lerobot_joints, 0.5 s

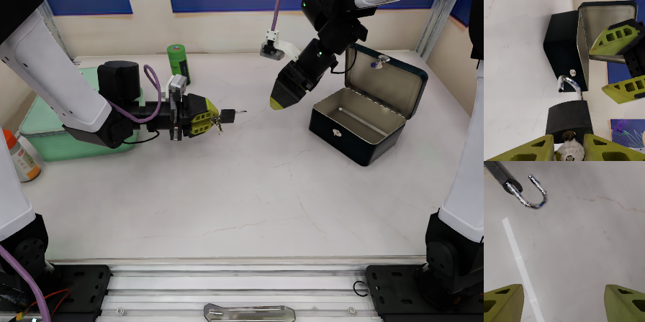R joints 20 109 83 -51 -32 -39, 350 -86 114, 0 56 -83, 89 -38 -26, 47. L joints -17 110 34 56 57 -63, 325 53 95, 24 -95 -20, -11 -23 97, 16. Camera -150 -21 477, 67 2 -74, 1 -100 -3
{"right_j1.pos": 19.6, "right_j2.pos": 108.7, "right_j3.pos": 83.4, "right_j4.pos": -51.2, "right_j5.pos": -31.8, "right_j6.pos": -39.1, "right_grip.pos": 51, "left_j1.pos": -17.4, "left_j2.pos": 110.0, "left_j3.pos": 34.5, "left_j4.pos": 55.9, "left_j5.pos": 56.9, "left_j6.pos": -63.0, "left_grip.pos": 17}

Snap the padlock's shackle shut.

{"right_j1.pos": 18.0, "right_j2.pos": 131.6, "right_j3.pos": 109.0, "right_j4.pos": -78.9, "right_j5.pos": -52.9, "right_j6.pos": -89.6, "right_grip.pos": 51, "left_j1.pos": -17.7, "left_j2.pos": 109.6, "left_j3.pos": 35.6, "left_j4.pos": 53.9, "left_j5.pos": 58.7, "left_j6.pos": -62.0, "left_grip.pos": 0}
